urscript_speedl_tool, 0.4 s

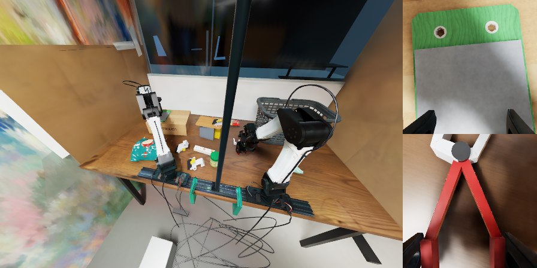R 286 596 556, -4 89 45, 99 -1 11, 68. L -363 462 859, 10 87 49, 98 0 -21, 61. Camera 621, 0 63 78, 100 0 0

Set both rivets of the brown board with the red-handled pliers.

speedl(in_tool([0.000, 0.000, 0.000, 0.00, 0.01, 0.01]), a=5) # right
rq_move(42) # right
speedl(in_tool([-0.016, 0.006, 0.021, -0.02, -0.03, -0.01]), a=5) # left
rq_move(115) # left
